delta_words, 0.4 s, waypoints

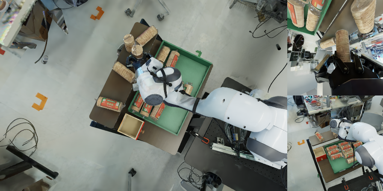R -32 960 336, -21 62 76, -97 -8 -21, 54. Camera 1225, 0 99 12, 100 0 0

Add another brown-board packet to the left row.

R right 87 down 18 near 108 tipnear 28 cw 6 tipleft 7 close 39
